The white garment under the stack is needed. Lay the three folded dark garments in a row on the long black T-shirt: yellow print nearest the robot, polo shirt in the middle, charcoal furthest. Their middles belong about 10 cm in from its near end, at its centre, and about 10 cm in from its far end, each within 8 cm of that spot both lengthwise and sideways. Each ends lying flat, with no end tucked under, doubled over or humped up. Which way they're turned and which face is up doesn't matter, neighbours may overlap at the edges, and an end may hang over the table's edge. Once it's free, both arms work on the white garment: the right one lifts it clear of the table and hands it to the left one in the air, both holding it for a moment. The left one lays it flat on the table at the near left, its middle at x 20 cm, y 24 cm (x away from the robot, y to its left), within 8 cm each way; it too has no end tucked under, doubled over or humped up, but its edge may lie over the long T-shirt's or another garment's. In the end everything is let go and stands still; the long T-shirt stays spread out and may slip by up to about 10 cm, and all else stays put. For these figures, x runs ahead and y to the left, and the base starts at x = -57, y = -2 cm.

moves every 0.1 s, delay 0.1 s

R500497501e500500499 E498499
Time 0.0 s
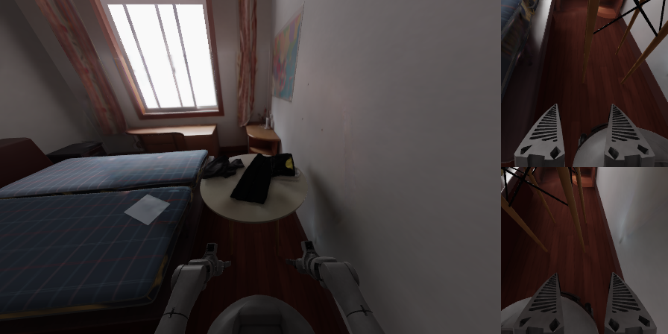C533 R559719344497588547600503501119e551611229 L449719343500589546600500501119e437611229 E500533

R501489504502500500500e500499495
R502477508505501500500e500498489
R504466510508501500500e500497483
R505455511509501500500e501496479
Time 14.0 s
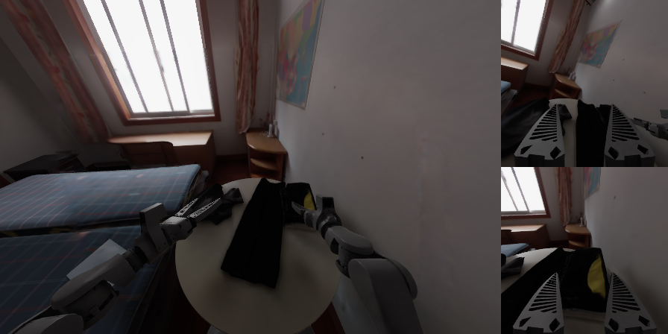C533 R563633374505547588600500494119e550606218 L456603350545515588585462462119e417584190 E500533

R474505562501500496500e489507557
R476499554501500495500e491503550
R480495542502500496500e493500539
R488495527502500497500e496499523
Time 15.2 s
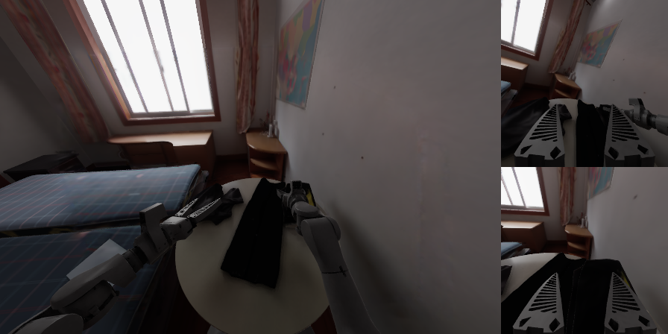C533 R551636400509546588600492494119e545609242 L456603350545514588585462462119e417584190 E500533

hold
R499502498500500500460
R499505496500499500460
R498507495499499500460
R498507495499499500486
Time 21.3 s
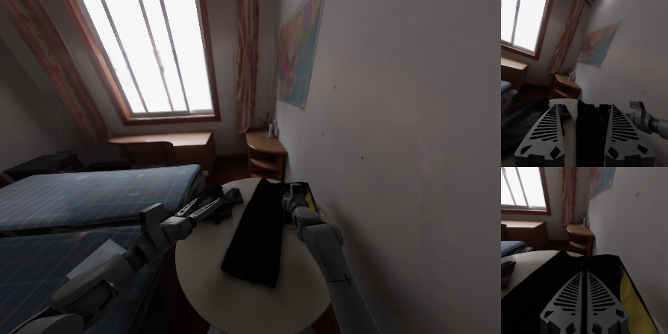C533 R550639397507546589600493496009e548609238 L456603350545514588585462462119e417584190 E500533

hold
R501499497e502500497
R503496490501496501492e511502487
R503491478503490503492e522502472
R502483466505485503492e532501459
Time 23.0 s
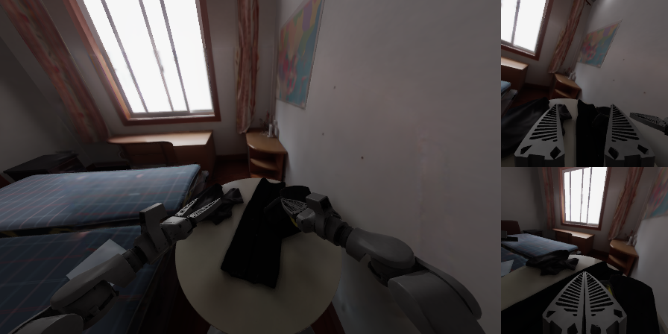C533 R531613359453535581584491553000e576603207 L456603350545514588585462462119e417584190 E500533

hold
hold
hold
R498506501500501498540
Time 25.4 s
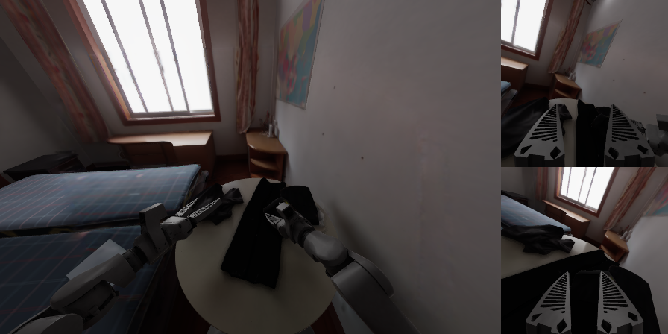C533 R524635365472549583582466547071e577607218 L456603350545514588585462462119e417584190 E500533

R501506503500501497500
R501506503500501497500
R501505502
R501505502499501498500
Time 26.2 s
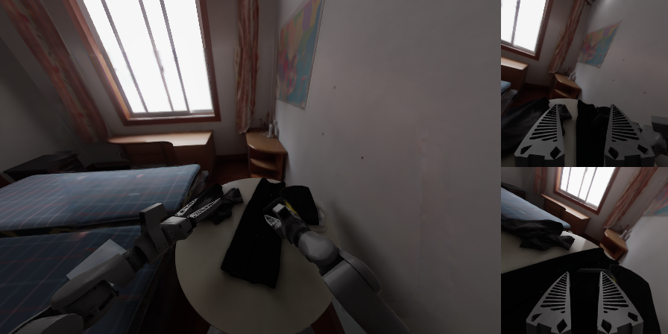C533 R523638366475550583580463546071e576608220 L456603350545514588585462462119e417584190 E500533

R501503502
R501503502500501498500
R501504502
R502504502500501498500
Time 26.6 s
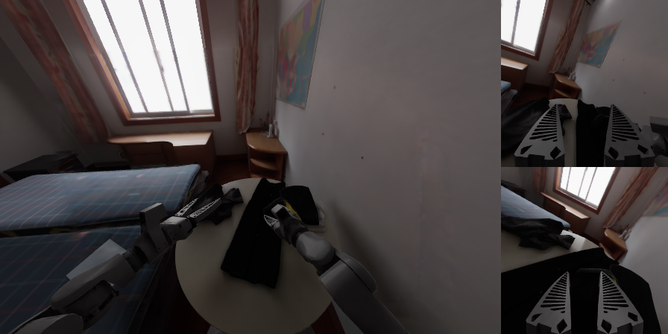C533 R523639366477551583580462546071e576608221 L456603350545514588585462462119e417584190 E500533

R502503502
R501503502500501498500
R501504502
R501504502499500498500
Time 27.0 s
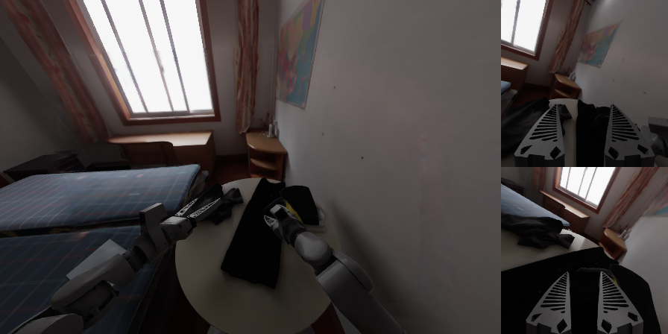C533 R522640367478551583580460546071e575608221 L456603350545514588585462462119e417584190 E500533

R502503501
R502501501e496500500
Re496500498
R501502500
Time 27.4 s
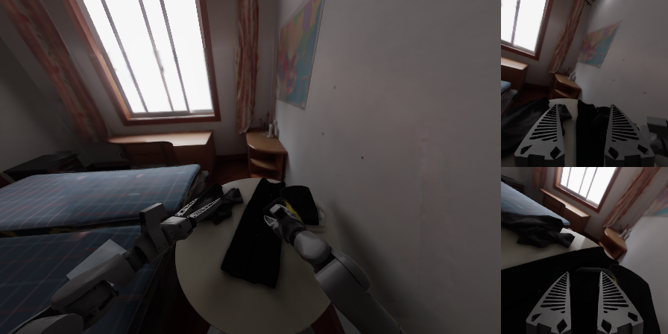C533 R522640367478552583579460546071e575608222 L456603350545514588585462462119e417584190 E500533

R502502500
hold
hold
hold
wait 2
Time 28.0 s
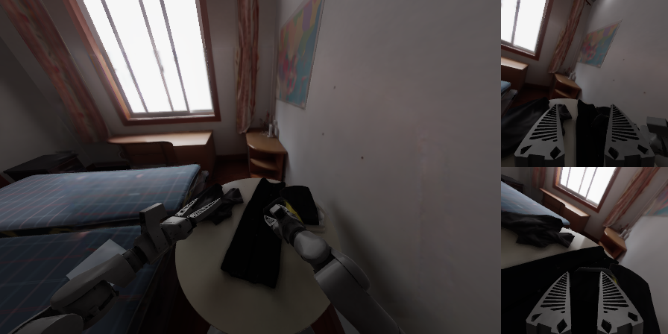C533 R523640367478552583579459546071e574608222 L456603350545514588585462462119e417584190 E500533

hold
R498506501502501499489
R496512501503502499489
R493514501504502500494
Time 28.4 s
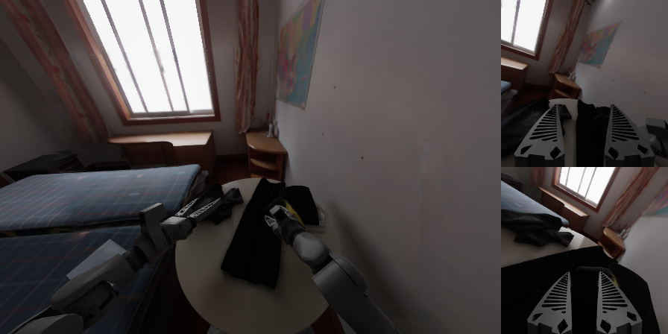C533 R523642367480551584579458544062e573608221 L456603350545514588585462462119e417584190 E500533

R494513502504502500500
R494513501503502500500
R496508501
R496507501503501500500
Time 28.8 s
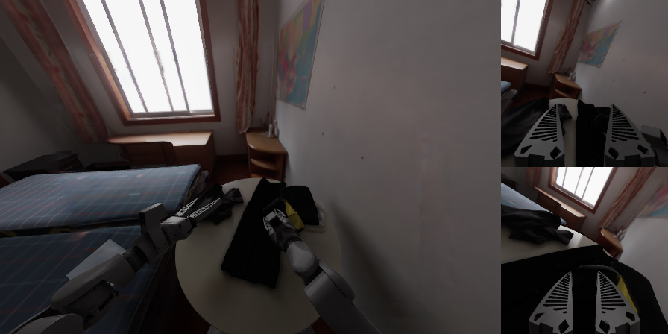C533 R521647368483547586580456540059e571608217 L456603350545515588585462462119e417584190 E500533

R496507502504501500500
R495510501503501500500
R495508501
R495506501502501500500
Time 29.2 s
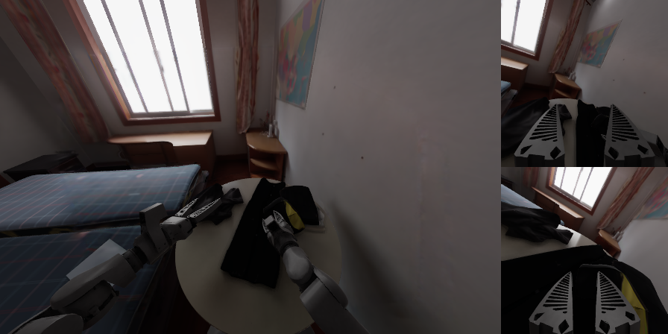C533 R520651368484544588581454537059e569607216 L456603350545515588585462462119e417584190 E500533

R496505502503501500500
R497505502
R497505501502501500500
R497504501
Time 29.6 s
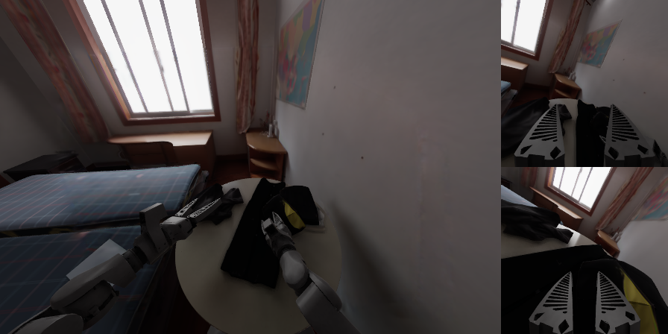C533 R519654369486542590581453535059e567607216 L456603350545515588585462462119e417584190 E500533

R497503501
R498502501
R499501501
R500502502
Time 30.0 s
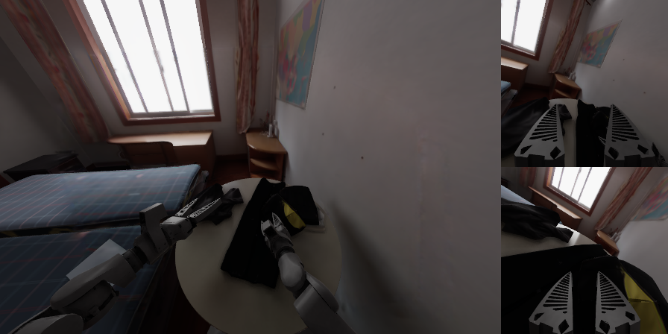C533 R519656369487541590581452534059e567607215 L456603350545515588585462462119e417584190 E500533

R501502502
R501503502
R502503502
R503503502
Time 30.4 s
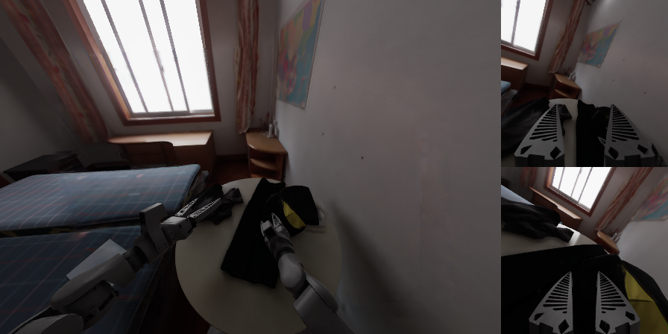C533 R518656369486541590581452534059e567607216 L456603350545515588585462462119e417584190 E500533

R503503502
R503503501
R503503501
R503504502
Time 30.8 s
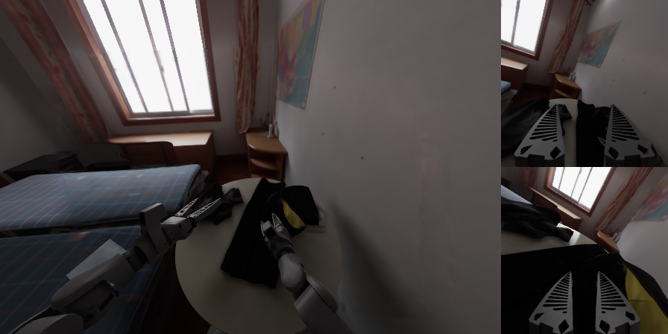C533 R519657369486541590581452534059e567607216 L456603350545515588585462462119e417584190 E500533

R503504502
R503505501
R503505501
R503506501
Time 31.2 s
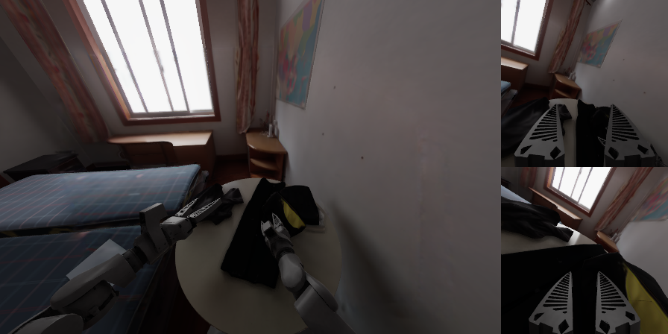C533 R519657370486540591581452534059e567607216 L456603350545515588585462462119e417584190 E500533

R503506500
R503506500
R503505499
R503505499
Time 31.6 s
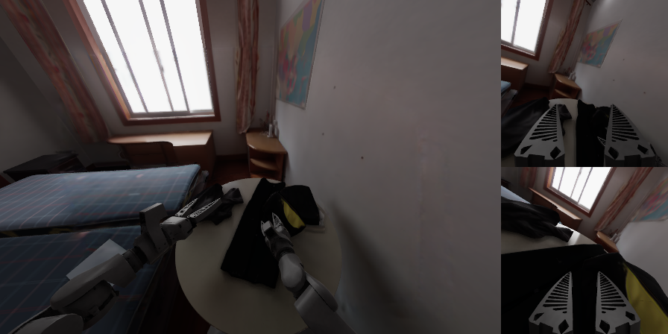C533 R519657370486540591581452534059e567607216 L456603350545514588585462462119e417584190 E500533

R503505499
R503505499
R503505499
R503505499
R503505499
R503505499
R503505499
R503505499
R503505499
R503505499
R503505499499501500460
R503505499499501500460
R501507498499500500460
R500506498499500500484
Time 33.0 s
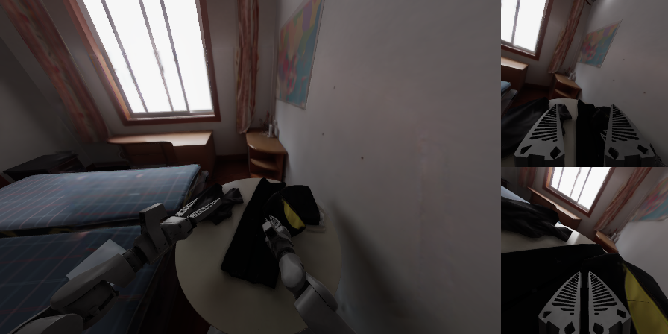C533 R520657370487539591581452533010e567607216 L456603350545514588585462462119e417584190 E500533

R500505499
R500505499
R500505499
R500504499
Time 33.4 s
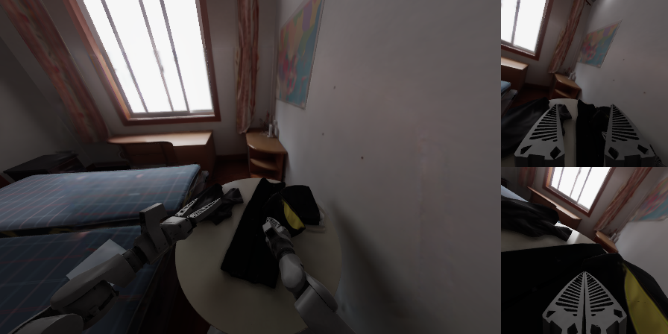C533 R520658370487540591581451533000e567607216 L456603350545514588585462462119e417584190 E500533

R499498499
R498492499
R498487499
R498489500
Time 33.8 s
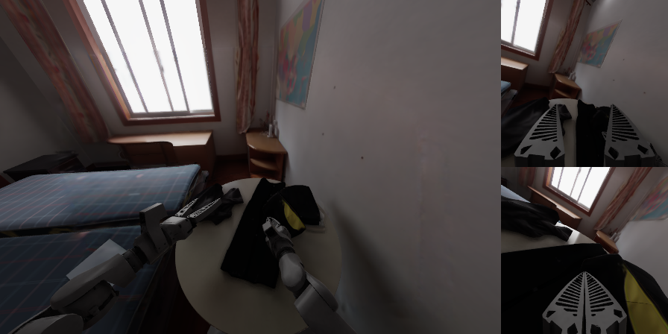C533 R520657370487541590581452533000e567607216 L456603350545514588585462462119e417584190 E500533

R499495500
hold
hold
hold
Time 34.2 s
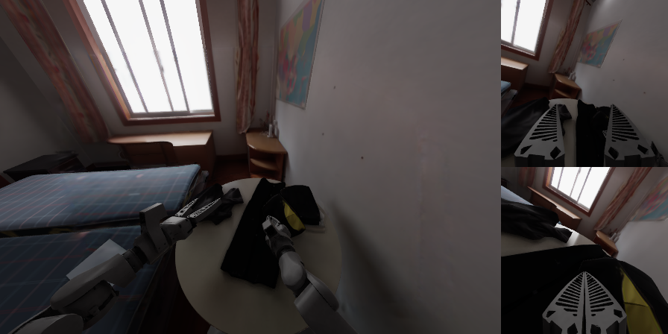C533 R520655370487541590581452533000e567607216 L456603350545514588585462462119e417584190 E500533

hold
hold
hold
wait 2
R497501499499502497540
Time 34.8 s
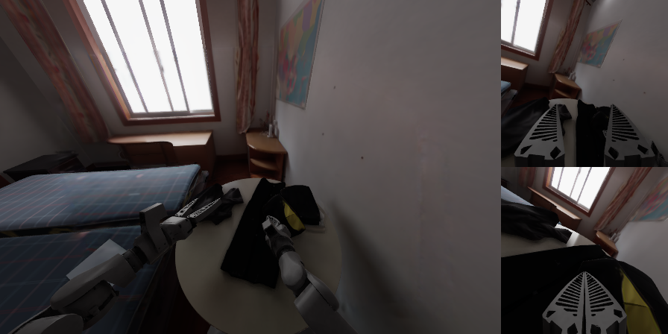C533 R520655370487540591581452533000e566607216 L456603350545514588585462462119e417584190 E500533

R495501499499505494540
R495500501500506493540
R498500502500504495517
R498500502500503496508
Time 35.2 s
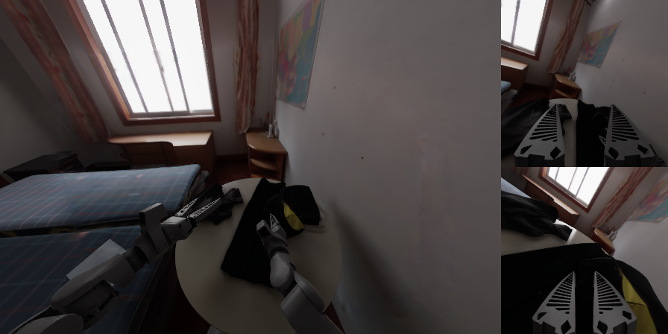C533 R518655369495542591579446530047e561608217 L456603350545514588585462462119e417584190 E500533

R497500502500504495500
R496501502499504495500
R497500502499504495500
R498499502500503496500
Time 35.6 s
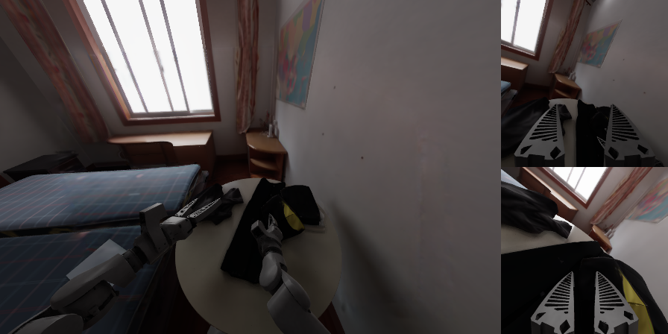C533 R516656368502543590576441527051e556608219 L456603350545514588585462462119e417584190 E500533

R499500502
R501501502
R502502502
R502501503
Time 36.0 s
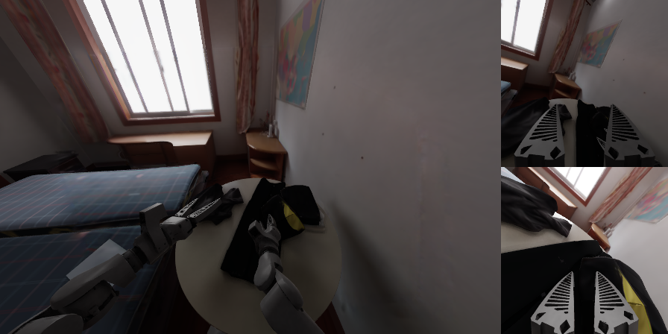C533 R516656368504543590575439526051e554608220 L456603350545514588585462462119e417584190 E500533

R502501503
R503501503
R503502503
R503502502
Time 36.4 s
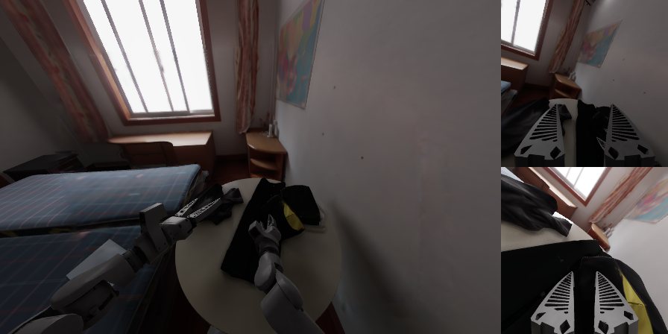C533 R516657369505543590575439525051e554608220 L456603350545514588585462462119e417584190 E500533

R502502502
R502503502
R502503502
R503503502
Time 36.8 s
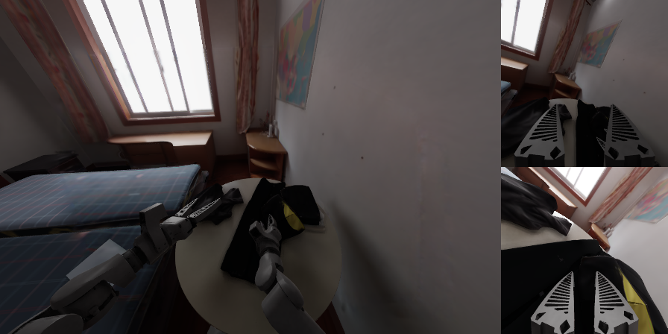C533 R517657369504543590575439525051e554608220 L456603350545514588585462462119e417584190 E500533

R503503501
R502502501
R502502501
R502502501
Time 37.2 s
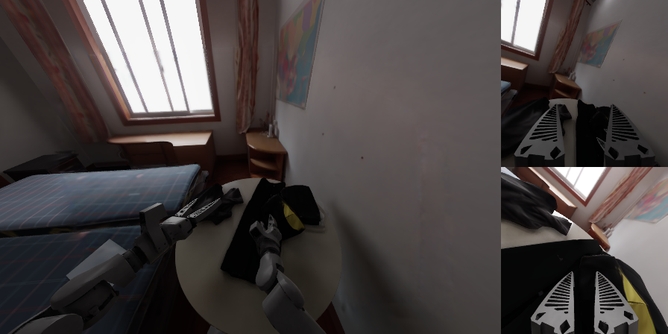C533 R517658369504543590575439525051e554608220 L456603350545514588585462462119e417584190 E500533

R501502501
R501502501
hold
hold
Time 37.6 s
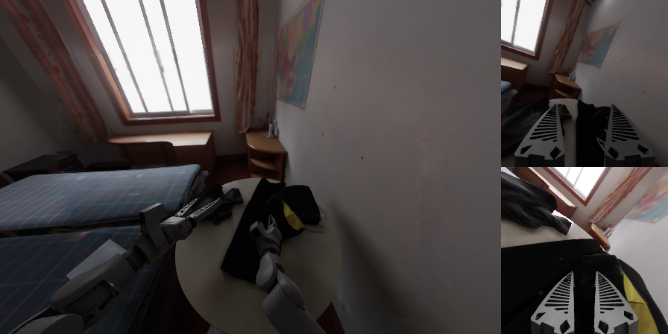C533 R517658369504543590575439525051e554608220 L456603350545514588585462462119e417584190 E500533

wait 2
R501501500
R501501501
R502502500
R502503500
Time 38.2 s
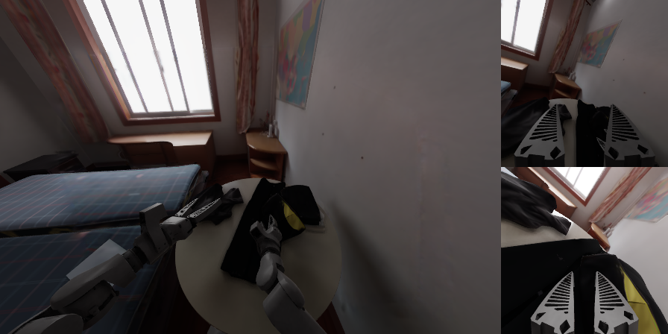C533 R517658369504543590575439525051e554608220 L456603350545514588585462462119e417584190 E500533

R502503500
R501503500
R501502499
R501502499
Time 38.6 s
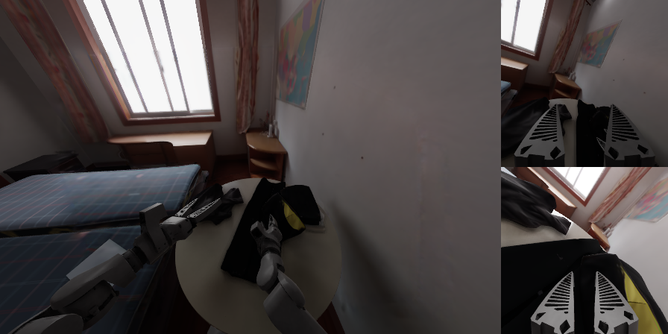C533 R518659370504542590575439525051e555608220 L456603350545514588585462462119e417584190 E500533

R501502499
R501502499
R501502499
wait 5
R500502500
R501502500
R501503500
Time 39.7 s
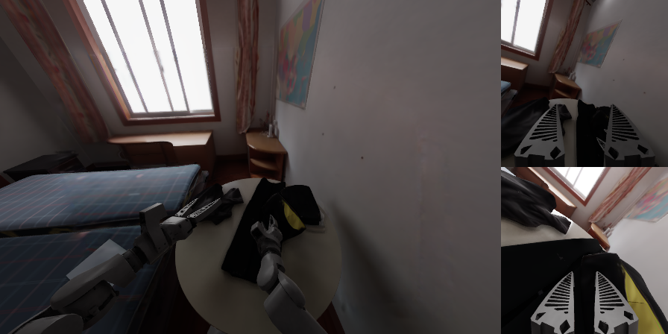C533 R518659370505542590575439525051e555608220 L456603350545514588585462462119e417584190 E500533

R501503500
R502504500
R501503500
R501503499
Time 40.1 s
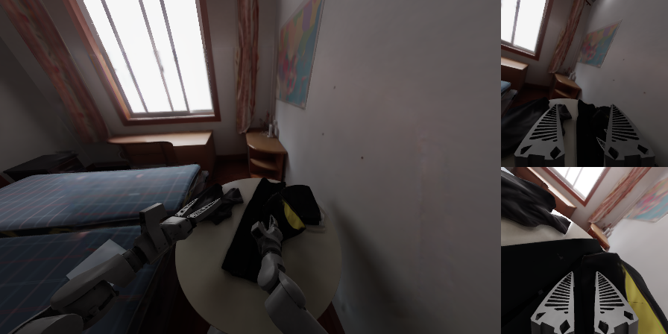C533 R518659370504542591575439525051e555608220 L456603350545514588585462462119e417584190 E500533

R501503499
R500503499
R500503499
R500503499
R500503499
R500503499
R500503499
R500503499
R500503499
R500503499
R500503499
R500503499499500500460
R501503499499500500460
R498505498499500500466
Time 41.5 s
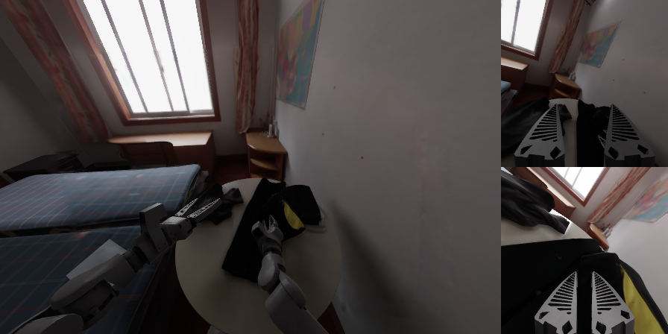C533 R519659370505541591575439524022e555608220 L456603350545514588585462462119e417584190 E500533

R498504498499500500491
R498503498499500500492
R498502498499499500492
R498502498499499500492
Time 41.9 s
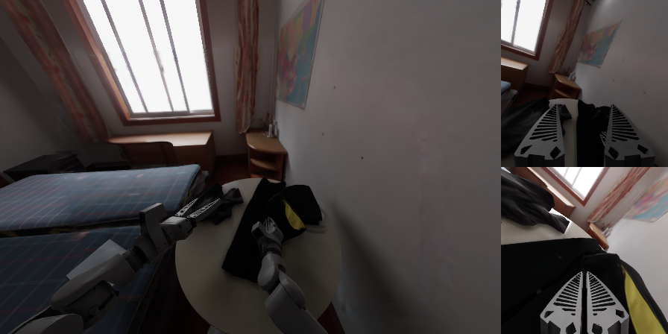C533 R519659370505542591575438524008e555608220 L456603351545514588585462462119e417584190 E500533

R498503499
R497497499
R496491498
R495485499
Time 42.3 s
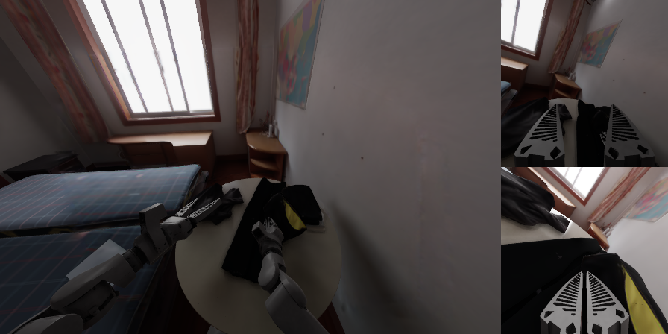C533 R519659370505542590575439525008e555608220 L456603351545514588585462462119e417584190 E500533

R496487501
R498491503
R498493503
R498493503
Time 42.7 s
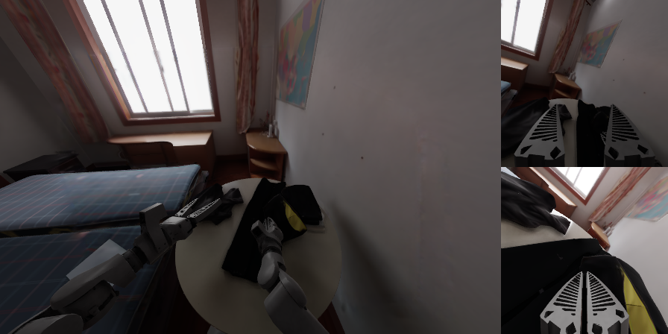C533 R519657369505544590575439526008e555608220 L456603351545514588585462462119e417584190 E500533

R498493503
R498493503
R499495502
R499497501
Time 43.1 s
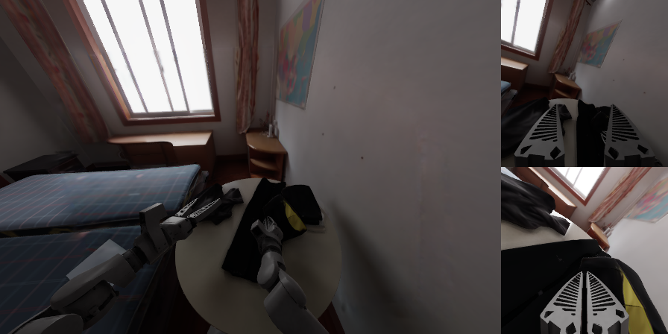C533 R518656369505543590575439525008e555608220 L456603351545514588585462462119e417584190 E500533

hold
hold
hold
hold
